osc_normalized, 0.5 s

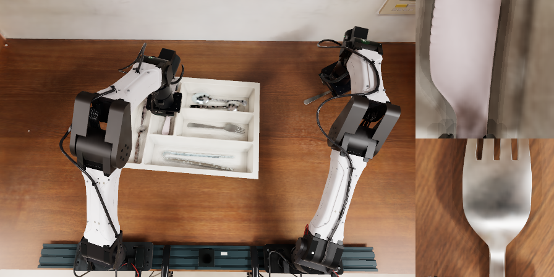R 535 -414 25, 17 -14 -97, -89 -44 -9, 51. L 431 138 22, 2 0 -100, -7 -100 0, 14. Camera 15 2 801, 39 1 -92, 1 -100 0

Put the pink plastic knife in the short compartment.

[0.002, -0.004, -0.001, 0.000, 0.000, 0.000, -0.11, -0.004, -0.002, -0.016, 0.000, 0.014, 0.002, 1.00]
